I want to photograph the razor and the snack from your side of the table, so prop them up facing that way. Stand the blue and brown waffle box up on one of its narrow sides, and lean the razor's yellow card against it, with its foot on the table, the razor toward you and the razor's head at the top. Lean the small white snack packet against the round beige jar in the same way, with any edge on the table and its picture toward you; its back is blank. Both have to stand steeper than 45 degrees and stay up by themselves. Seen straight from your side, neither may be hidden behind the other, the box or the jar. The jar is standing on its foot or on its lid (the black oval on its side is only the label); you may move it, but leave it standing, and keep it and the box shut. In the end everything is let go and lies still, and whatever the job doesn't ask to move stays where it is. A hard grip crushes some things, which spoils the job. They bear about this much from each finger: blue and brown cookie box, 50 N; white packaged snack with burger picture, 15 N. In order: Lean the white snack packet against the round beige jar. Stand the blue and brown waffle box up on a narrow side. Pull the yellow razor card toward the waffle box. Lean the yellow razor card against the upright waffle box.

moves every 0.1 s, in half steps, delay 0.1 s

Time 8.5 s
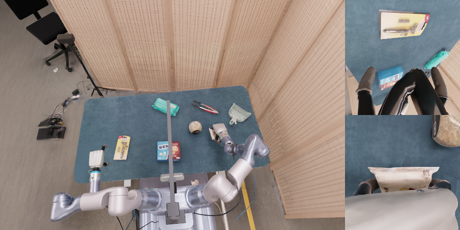C561 R564828388465593487497512599072e592721330 L387805346549574547482456588096e372731269

R450484516495558512500
R447492509499558510500
R443492509503558510500
R444498503509558509500
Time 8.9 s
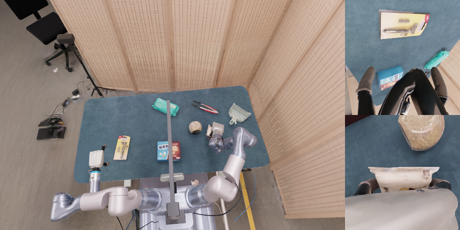C561 R557825391455589505540515590072e577722340 L387805346549574547482456588096e372731269

R448502499513558507500
R448508493518558506500
R449512491520558504500
R449518487524556502500
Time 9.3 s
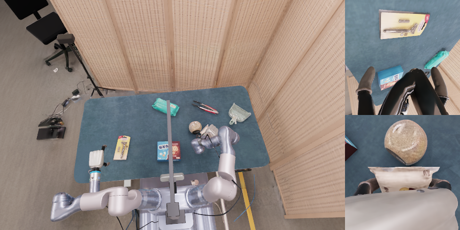C561 R548826391459584535575508566072e560734345 L387805346549574547482456588096e372731269

R451522486526556502500
R457526482524550502500
R463524487524544502500
R475522490520536502500
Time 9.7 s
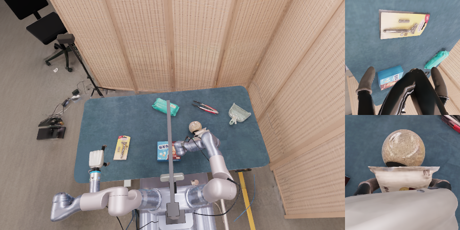C561 R540829389476574563594501535072e542749343 L387805346549574547482456588096e372731269

R480520494518532502500
R490520505514522499500
R491522511510514499500
R493522515504506500500
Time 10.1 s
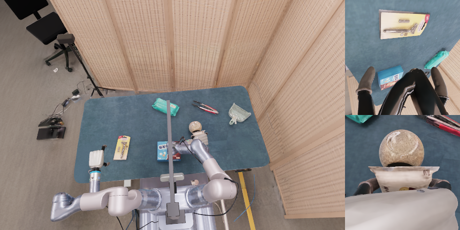C561 R538833390487567573598499518072e530757337 L387805346549574547482456588096e372731269

R494520520
R497512512500500500527
R498504504502500500527
R498500500500498500514
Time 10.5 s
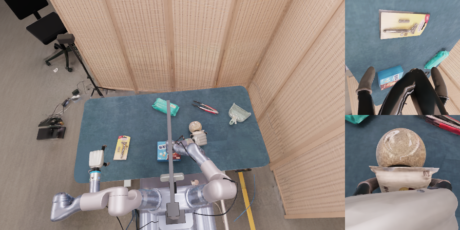C561 R537836392487566574598499517087e526759334 L387805346549574547482456588096e372731269

R500500500500498500505
hold
hold
hold
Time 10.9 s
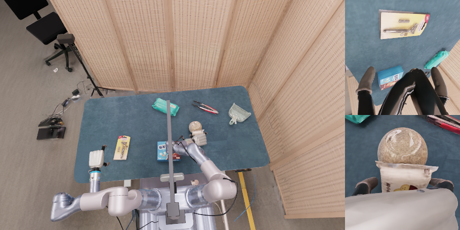C561 R537836392487566574598500518088e527759334 L387805346549574547482456588096e372731269

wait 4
R502496482 L520508498496502496500
R505494462 L539516493493506493500
R513492443496494500500 L561524489489508489500
R516490435494486499500 L571528488487508489500
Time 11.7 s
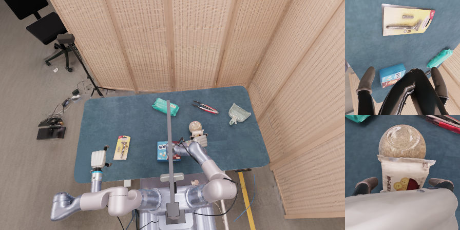C561 R538835386486566574598500519088e532758337 L393807344553574542483461590096e372732269

R521492448492470501500 L579530489487510487500
R519494464490458503500e574464531 L579532489485512485500
R517494469487448507500e580448531 L581532487484512482500
R506494472485440511500 L581530487482512482500
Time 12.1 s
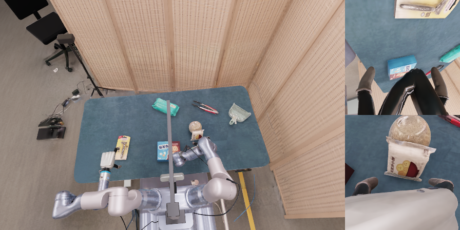C561 R541833378465569564589503545088e546753341 L409813342563571531486471595096e372735272

R499496468485436515500 L581530487482514482500
R495496461484436517500 L581528489481516484500
R488494451486436517500 L581530489479516484500
R485492444489438515500 L581530489482516482500
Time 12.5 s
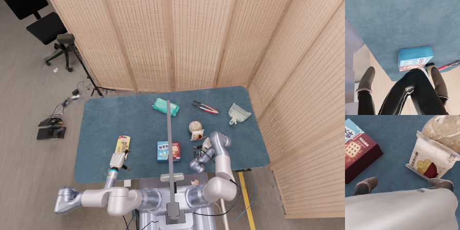C561 R537831372433566534557517580088e561743344 L425819340573566514494486599096e373737277

R474492429493438515500 L581530487481516484500
R467492419495438516500e564486482 L581530487481516484500
R458494406497444514500e550512480 L581528489483514486500
R455494402501452512500 L579528491485514489500
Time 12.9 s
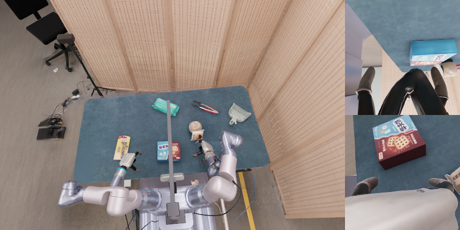C561 R529829357419558498514523596088e571739342 L441825338581559498503498600096e374741284

R450496407501462510500 L567526494487512491500
R449500415499468508500 L556524497489510491500
R457508442495476508500 L540524500493508493500
R463516465493480507500 L532522499494506495500
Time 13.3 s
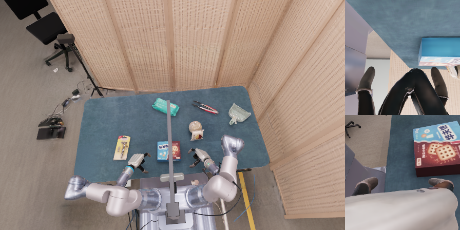C561 R519828341417552479490523597088e573744341 L452830337584553488511505599096e377746290

R479512486498488502500 L518514500
R490504495 L508504501
hold
hold
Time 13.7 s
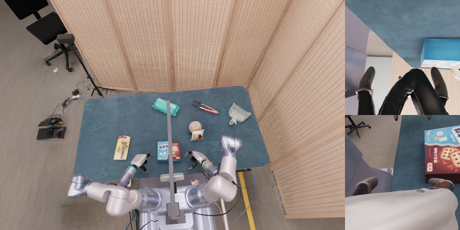C561 R517829339418551474485524596088e571746341 L455832336584552486512507599096e378749292

hold
R494520499 L502522502
R488540501 L508544501
R482550498 L518550498
R480550496 L524548496
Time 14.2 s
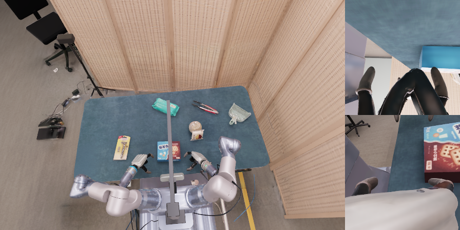C561 R515835339419552474485523596088e569749340 L456838337584553487512506599096e380753292

R478538496 L522534496
R480526498 L520522496
R482514498 L518510498
R484506499 L516504499
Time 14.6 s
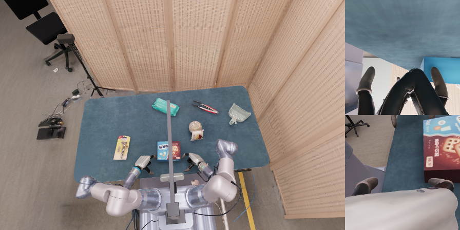C561 R511841339418552474485524596088e567754339 L460844337584553486512507599096e383759292

R486502499 L512500501
R490500497 L510498501
R492478503 L508476505
R493458509 L509454509
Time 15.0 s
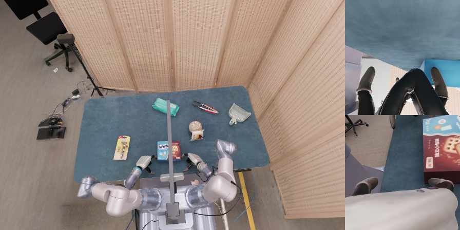C561 R510841339419552474486525596088e566752340 L460843337583554487511508599096e384759293

R494436520 L511434517
R498426526500496502500 L510428521
R497422536500494502500e516406518 L510426527
R498424542502494502500e515398511 L511430531
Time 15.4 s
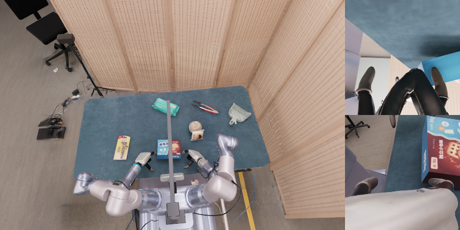C561 R511828344419552473484526595088e567742343 L461830342584553487511507599096e381752297

R496452528 L508456521
R493480511 L507482507
R492496497 L506498497
R492496497 L508498497
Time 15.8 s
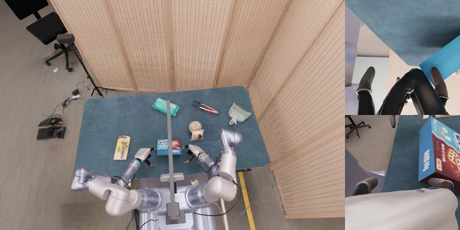C561 R511823348419552473483524596088e568731344 L461825345584553487511507599096e381746300

R492496497 L508496497
R492496497 L508496497
R494496497 L508496497
R494496497 L508496497
R494498497 L508496497
R494498497 L508496497
R494498497 L508496497
R496498498 L508496497
R495480508486496501500 L510478503486502497500
R494462518472496501500 L511460511472504496500
R497448536472494497500 L516448524468504495500
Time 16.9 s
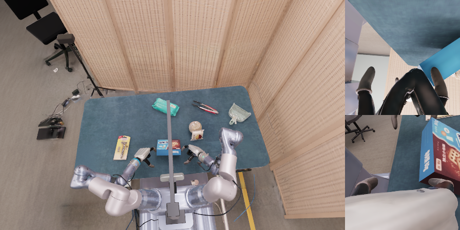C561 R511821347419548468483533593088e568725343 L460823345584552484510514599096e382741303

R496448544472494497500 L516448524466504497500
R494450550474494498500 L518450526466504497500
R493454554474494496500 L518454528466504495500
R495464554474496496500 L520462528466506493500
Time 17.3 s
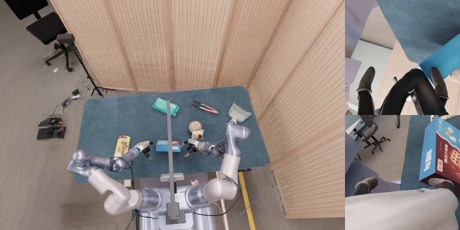C561 R510812354420539454481557580088e571704338 L460814353585546473509539592096e390715316

R497470556474496498500 L522468524466506493500
R501478558472500499500 L522472522465506493500
R499480558468506501500 L524476520465506493500
R495488536476510504500 L521484508476506494500
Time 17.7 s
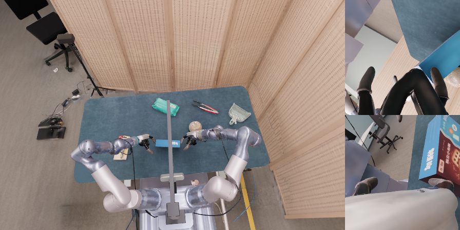C561 R510808362424534444480570569088e581708334 L460810360585538464510556583096e401702321

R490498525482506502500 L518494506480506494500
R486498527482502502500 L515498509478502494500
R481496530482504502500 L515496515480502496500
R480496520486504505500 L515498507484504497500
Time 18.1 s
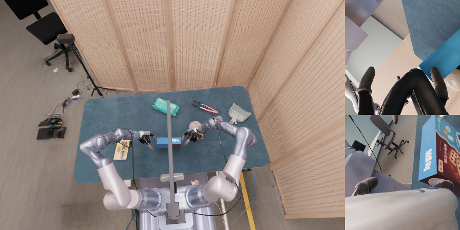C561 R511808368424527441483579559088e580717338 L461809364586531458512566574096e412701327

R478496516488502505500 L516498505488504497500
R478494516488502505500 L516498505488502495500
R476494516490502505500 L516496505488502495500
R477494514490502505500 L518496504488500495500
